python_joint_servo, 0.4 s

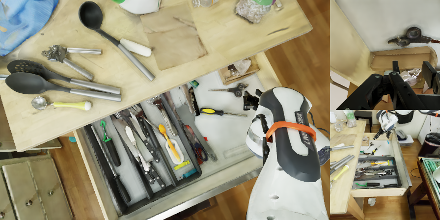R joints -34 53 -10 -87 84 156 -104, 597 -524 -99, 62 -14 -77, 18 98 -3, 40. Camera 533 -155 622, 15 -5 -99, -32 -95 0
arm.servo_j([-0.597, 0.918, -0.166, -1.519, 1.468, 2.730, -1.816])
arm.gripper.move(0.040)

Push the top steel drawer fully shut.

arm.servo_j([-0.474, 0.476, -0.280, -2.041, 1.225, 2.705, -1.695])
arm.gripper.move(0.039)
